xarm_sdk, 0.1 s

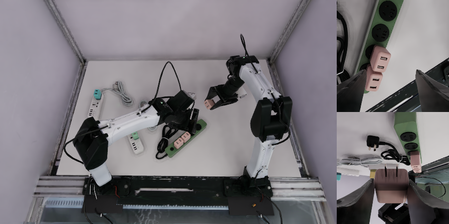R 341 -162 154, -12 36 -92, -91 -41 -4, 41. L 227 -46 136, 27 -45 -85, -41 -85 32, 65. Camera -152 10 945, 49 3 -87, 1 -100 -3
right.set_servo_cartesian([341.0, -161.8, 154.0, -177.3, 22.4, -64.6])
right.set_gripper_position(419)
left.set_servo_cartesian([226.9, -45.8, 136.1, 159.2, -24.4, -16.7])
left.set_gripper_position(669)

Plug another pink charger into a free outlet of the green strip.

right.set_servo_cartesian([332.8, -115.2, 168.4, -178.9, 27.3, -74.8])
right.set_gripper_position(0)
left.set_servo_cartesian([241.9, -46.5, 156.9, 150.9, -24.5, -6.7])
left.set_gripper_position(667)
